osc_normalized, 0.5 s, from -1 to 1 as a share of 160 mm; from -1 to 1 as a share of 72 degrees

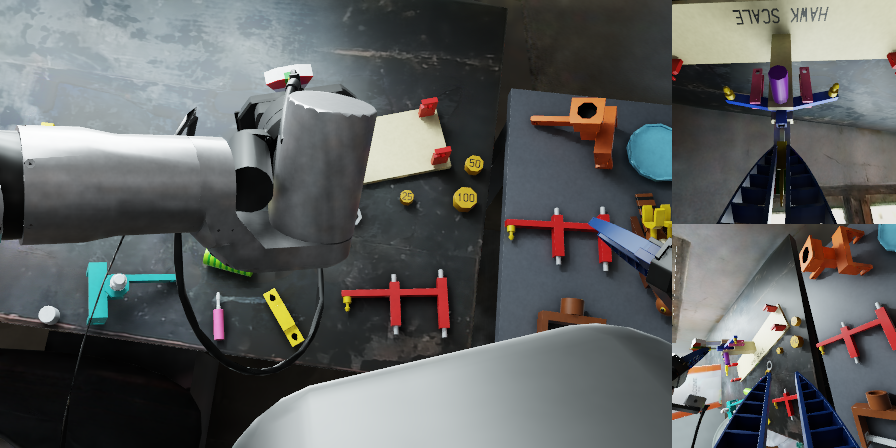R 254 -312 168, 75 35 -57, -34 -53 -78, 24. L 478 -26 174, 64 -1 -77, 3 100 1, 9. Camera 126 7 869, 28 -7 -96, -23 -97 0

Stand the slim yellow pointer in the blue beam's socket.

[0.000, 0.000, 0.000, 0.000, 0.000, 0.000, 0.53, 0.001, -0.002, -0.050, 0.000, 0.000, 0.000, 1.00]
